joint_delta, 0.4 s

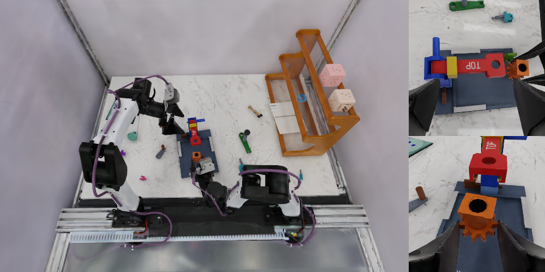R joints 81 118 38 87 64 -8, 211 61 103, 95 30 4, 30 -96 0, 42. L joints -8 97 87 -63 64 63, 320 120 220, 0 -91 -42, -99 -6 14, 85. Camera -167 28 953, 50 0 -87, -1 -100 -1

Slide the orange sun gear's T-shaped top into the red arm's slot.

R497545577520610468458 L501501502495504503501
